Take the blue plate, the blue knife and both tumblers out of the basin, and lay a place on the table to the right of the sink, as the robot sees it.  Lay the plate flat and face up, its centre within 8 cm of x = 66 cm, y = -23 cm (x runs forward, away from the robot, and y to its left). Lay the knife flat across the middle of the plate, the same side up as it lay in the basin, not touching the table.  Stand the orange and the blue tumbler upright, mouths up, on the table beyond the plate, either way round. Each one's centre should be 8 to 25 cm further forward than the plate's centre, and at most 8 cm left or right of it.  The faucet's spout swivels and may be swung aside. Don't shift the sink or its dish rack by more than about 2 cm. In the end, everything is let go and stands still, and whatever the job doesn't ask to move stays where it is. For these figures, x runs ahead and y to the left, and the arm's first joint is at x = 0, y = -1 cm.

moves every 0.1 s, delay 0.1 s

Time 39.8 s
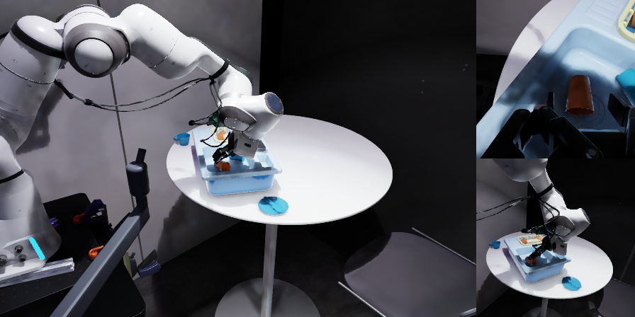C529 R485646517457576549573498568069e421533441

R505506500497505501500
R504506500497504501500
R502505499498503501500
R501503499
R501501498
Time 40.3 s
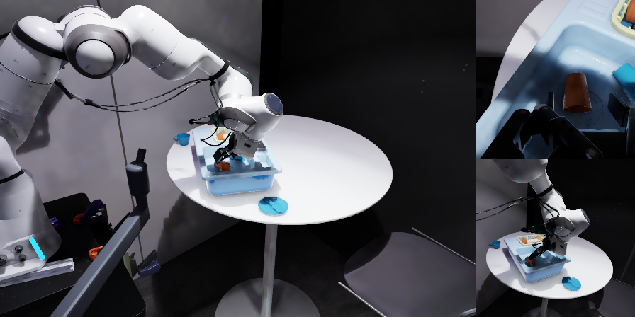C529 R486647517458576549576500565069e421533442

hold
R500499498
R500500498
R500500498
hold
hold
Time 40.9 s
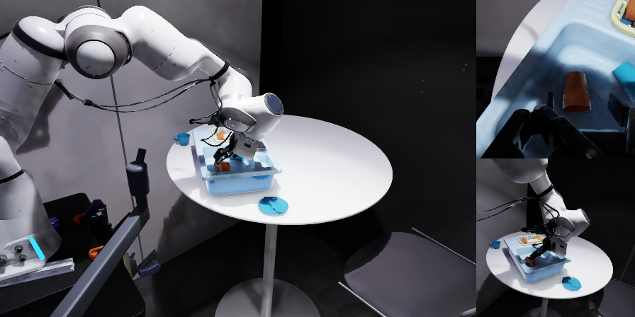C529 R486647517459577549576500564069e421533441

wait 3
R497506502
R495513505
R492521508
R490527511
R490525510
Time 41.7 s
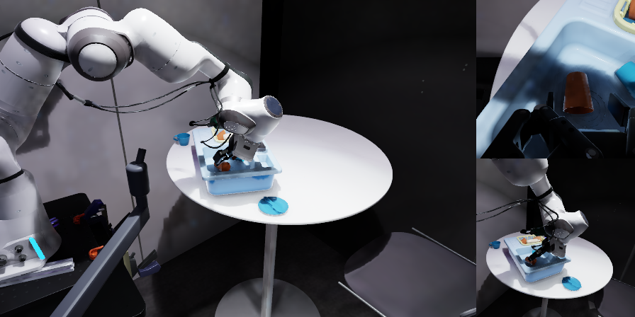C529 R485650518458576549576501565069e422534442

R491521509
R493513505
R496507502
R497503500
R498501500
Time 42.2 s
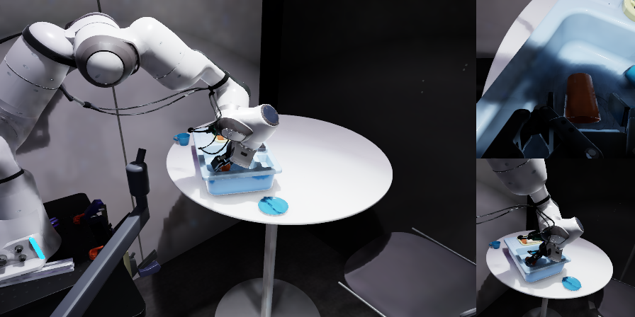C529 R483656521457576549576501564069e424537443

R497501500500500498460
R497501500500500498460
R497501500500499498460
R496500499500499499460
R497498498500499499460
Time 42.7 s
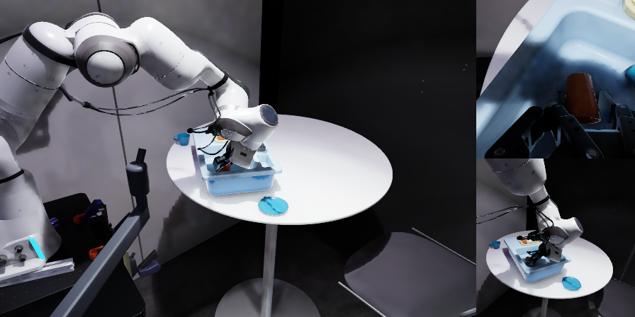C529 R483657521458576549577501564044e424537443

R498498497500499499461
R499498497500500499461
R499498498500500499461
R500498500
hold
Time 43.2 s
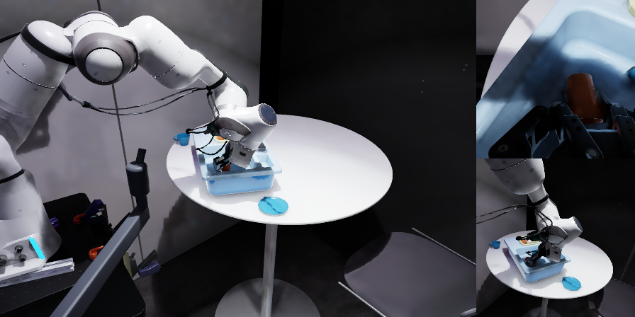C529 R483657521459577548576500565039e423536444

hold
hold
R500495500
R500489500
R502478498500499499490
R503469496500498498490
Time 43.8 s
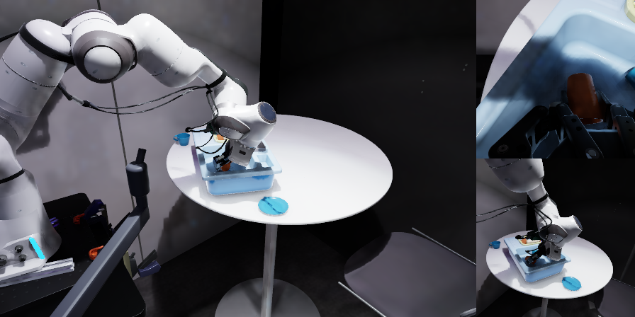C529 R483655521459577549576499565039e422535444

R509464490501494494490
R513463483501491491490
R525467471501484484490
R534471461500479478490
R544475454501474473490
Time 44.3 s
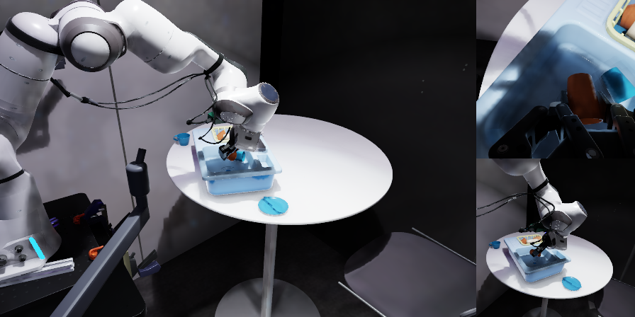C529 R490643518466582547569487571039e418530442

R553479453501472469490
R560481457501470466490
R564483462501469465490
R567486471499469464490
R569488479498468464490
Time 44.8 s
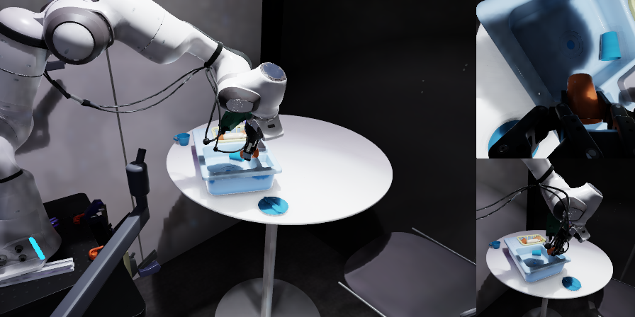C529 R510634502488590541529463588039e415526437

R571494487498467463490
R573500493498467463490
R575513498498467462490
R576523500498467462490
R576534503498468463490
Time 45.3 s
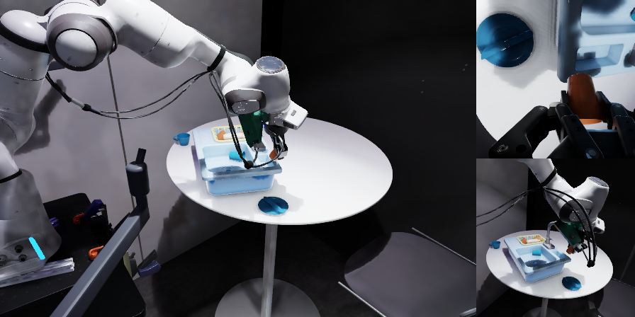C529 R534631497518590540473466590039e419529435

R575541505498468463490
R571545506499471466490
R567547505501474468490
R558547504502480475490
R550545501503486480490e531578486
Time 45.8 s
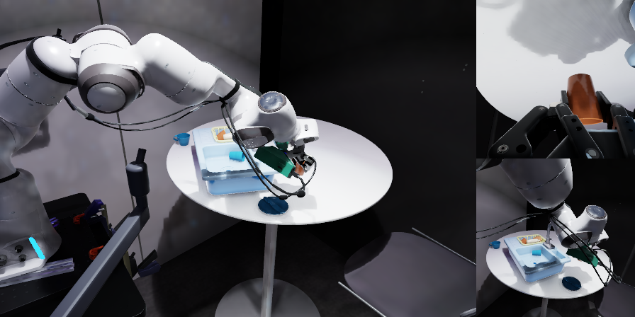C529 R553645499538580547430491571039e431546430

R540541499503492486490
R531537499503496491490
R524528500504498494490
R520521499503500496490
R518512498503501497490
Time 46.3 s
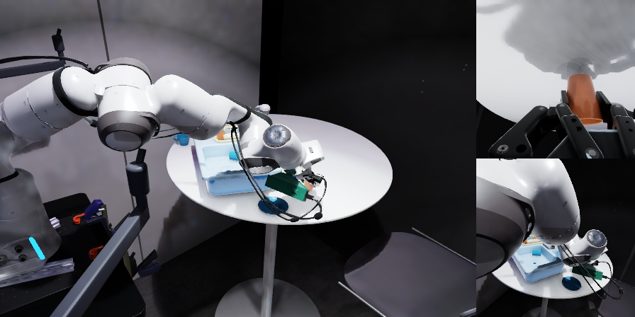C529 R560660500542574552422499563039e438564428

R516506497502501498490
R515502497502501498490
R513501498
R512502498
R511504497
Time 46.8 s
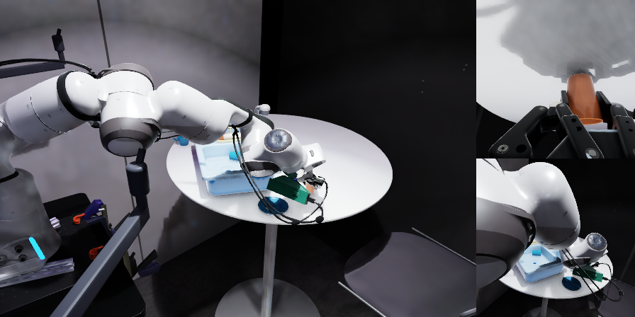C529 R562661500543573553422500563039e439567428

R510504497
R508503496
R505500497
R502498498
R500497499
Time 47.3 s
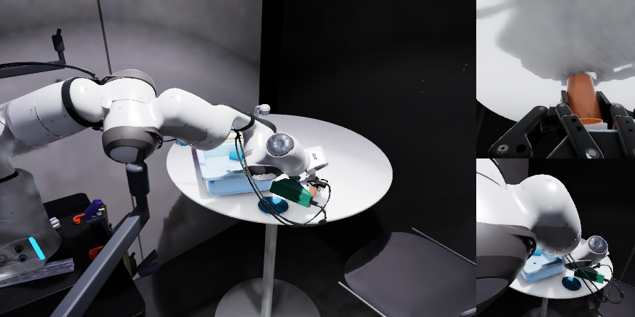C529 R565663499544572553423500564039e439570428

R498498500
R497499501
R497500501
R497500500
R497500500
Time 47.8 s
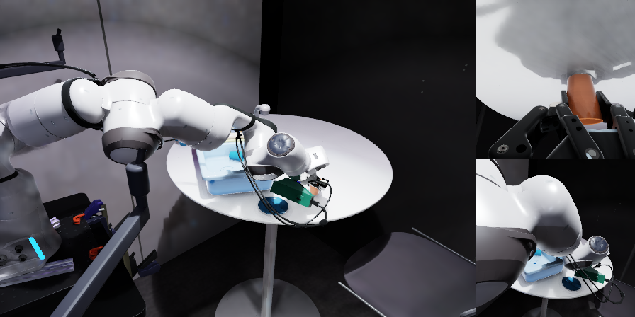C529 R565662499544572554423500564039e439571427

R498500499
R498500499
R498499499
R498499499
R499499499500500500527
R499500499500500500527
R497495497500500500527
R495490495500500500520
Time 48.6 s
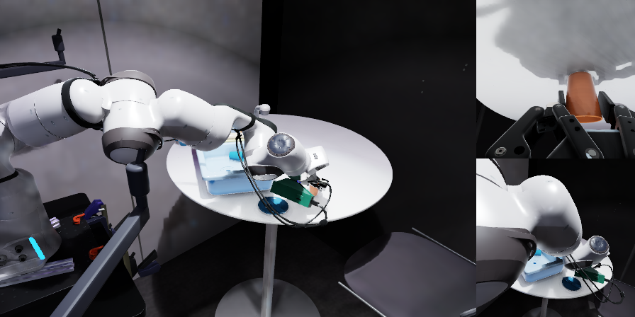C529 R565662499544572554423500564050e439570427

R490479490500500500511
R485470486
R477461488499499501500
R469457492
R457455503496497502500
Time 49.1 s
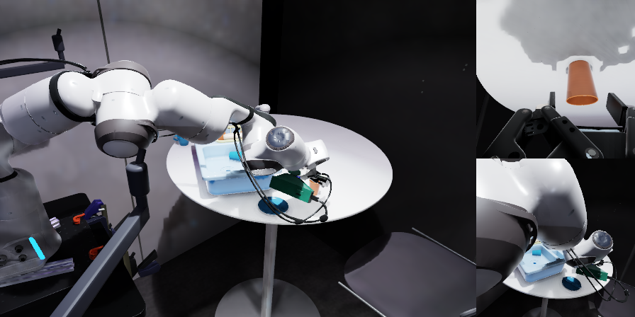C529 R563654496544572554422500563066e437563424

R447456512495497504500
R437462522494496504500
R430467527493496505500
R419478532491495504500
R412485535489495503500
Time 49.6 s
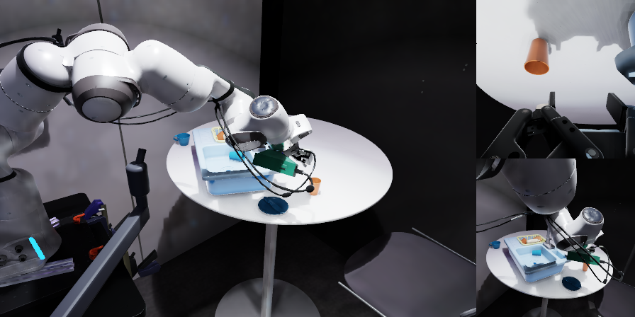C529 R545640504537576553417501556066e429543423

R408492538488495502500
R408496539487495500500
R415500538487495499500
R421503537487495498500
R438506533489496497500
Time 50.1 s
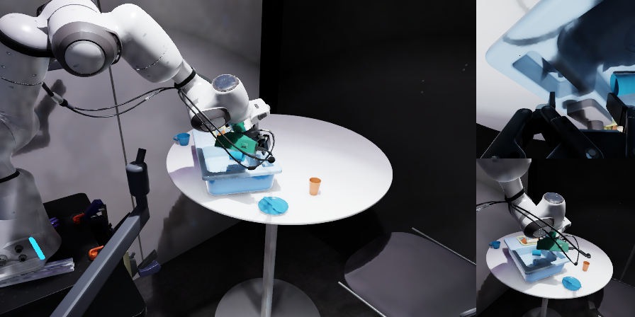C529 R511641521527585545410505544066e417527435

R452508530491498497500
R472512525495499497500
R486516522497500497500
R499516517499501497500
R507515514500501497500
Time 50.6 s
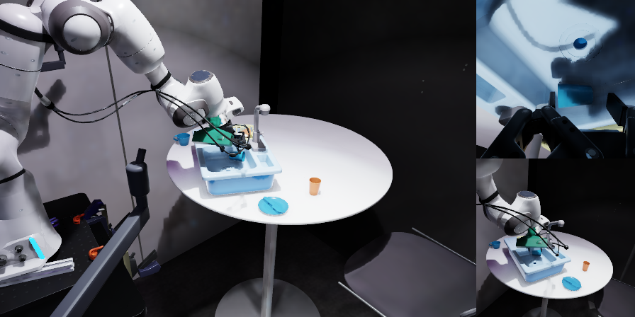C529 R492647531524590537408509538066e409522447

R510510513502502497500
R512505513502502497500
R512501514503502497500
R511499514503501497500
R511498515503501497500
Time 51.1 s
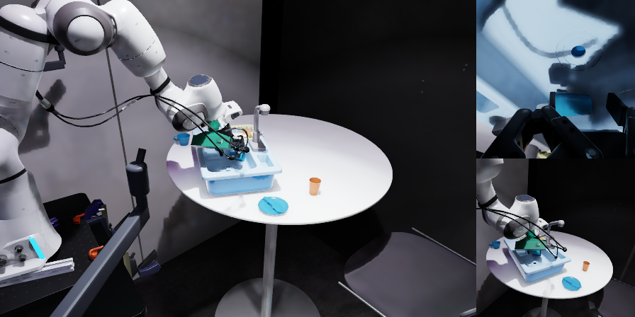C529 R492650530525590535408511538066e409524450

R510499515503501498500
R509500513502501498500
R506501509
R504501505
R502501501
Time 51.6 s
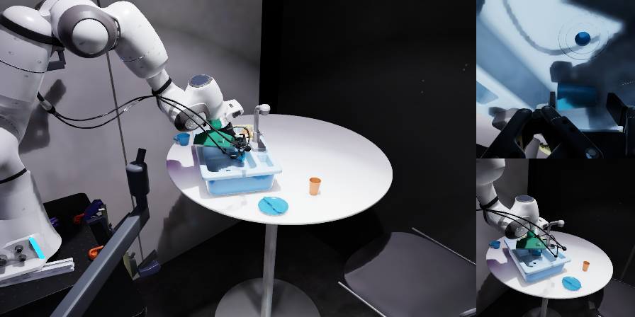C529 R494650534527589537409512539066e410525451

hold
R500499498
R499498498
R498498499
R498498499
R498499499
R498499499
R498498499
R498499499
R499501499500502501500
R500503499500503501500
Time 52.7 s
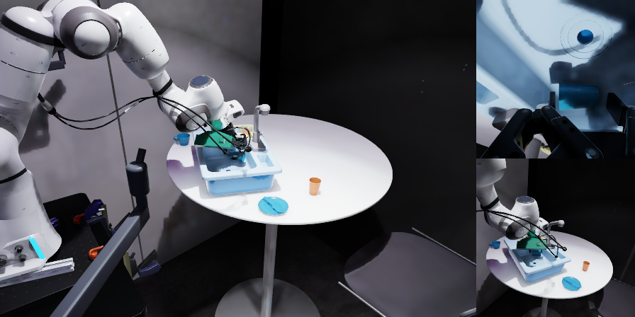C529 R495650534528589537409512540066e411526451

R500506500500504501500
R501509501500504501500
R502511503
R504513504
R505516505
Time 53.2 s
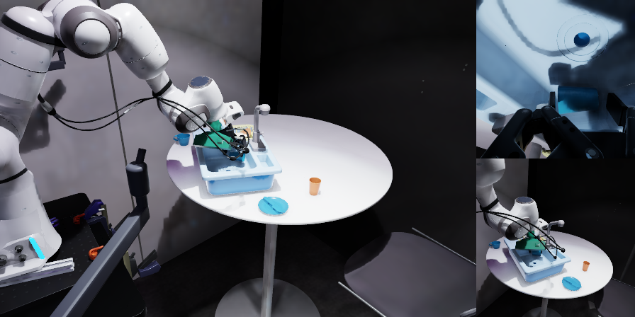C529 R495652534528589536410511543066e411526453

R506517506
R506514506
R506511505
R505507504
R505505503
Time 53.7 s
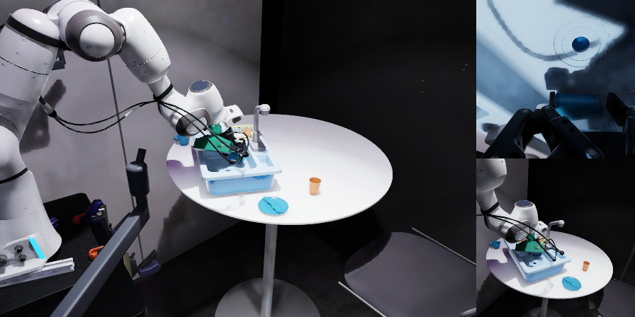C529 R495655535528589536410511543066e412528454

R505504503501500500460
R504504503501500500460
R504505503501500500460
R502504502501500500460
R501504501500500500460
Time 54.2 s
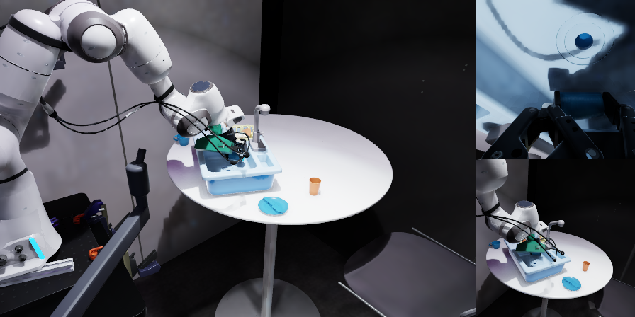C529 R496655535528589536411511544055e412529455

R499504500500500501460
R499504500
R499504500
R499504500
R499504500
R497500497
R494496495
R490488489499504502490
R486481484498507504490
R481475478494517508490
R476468473491525511490
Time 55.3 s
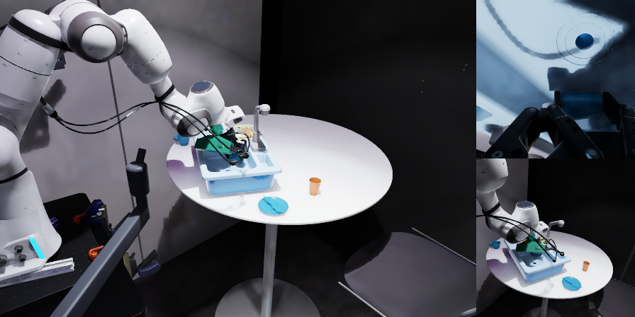C529 R496655534529589535412510547055e411528455

R472465472488538516490
R469464473486547519490
R472471475485550520490
R479479477485550519490
R487491479487543516490
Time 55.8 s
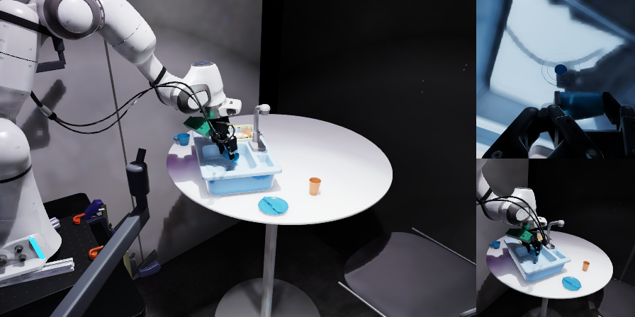C529 R488649527518598508443504582055e398522463

R493501481488537513490
R498512486491527509490
R499519491493519507490
R499519496496512504490
R498515498497507503490
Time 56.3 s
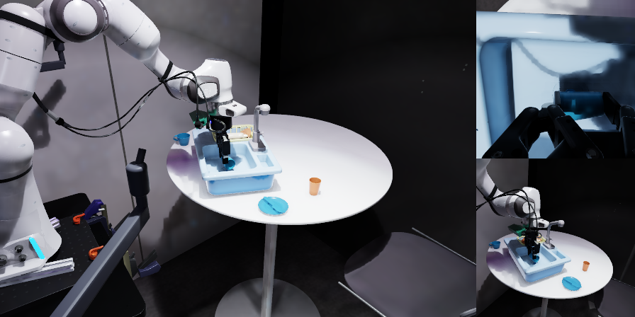C529 R486652521505600491477510597055e398525468

R497505499499505502490
R496504498499503502490
R495504497499503503490
R495503497499503503490
R495503497499503502514
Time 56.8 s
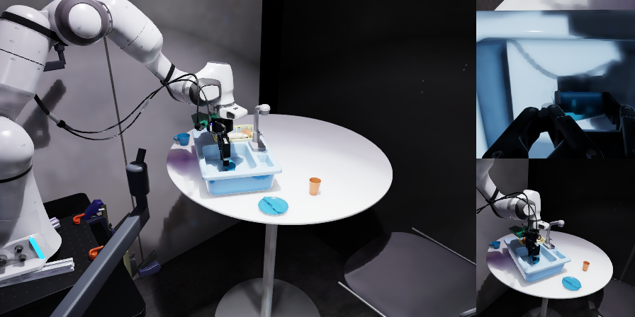C529 R486654522504599490480511597055e399528470

R495503497499503502514
R495503497499502502514
R496502498500501502508
R498495500
R500490501
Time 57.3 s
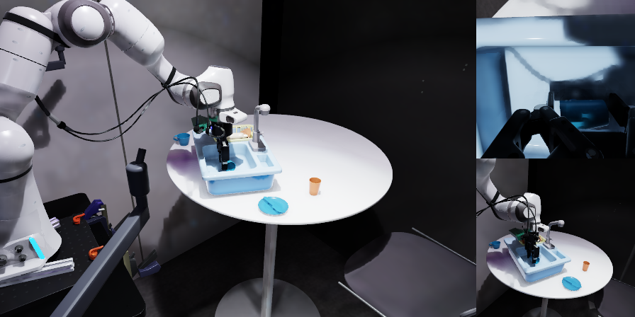C529 R485657521502599489482511598069e400529471

R500490501
R499491501
R498494500
R497496499
R497498498
